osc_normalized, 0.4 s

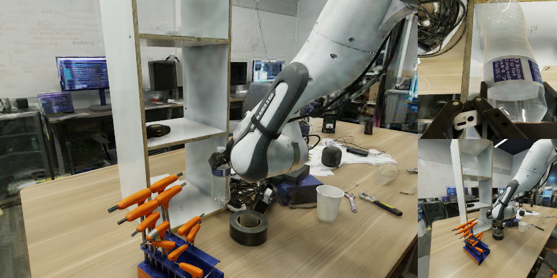R 689 -37 220, 71 -5 -70, 7 100 -1, 63. Camera 90 445 543, 78 -56 -29, -59 -81 0

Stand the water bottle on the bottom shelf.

[0.298, 0.120, -0.124, -0.012, 0.024, 0.059, 0.47]
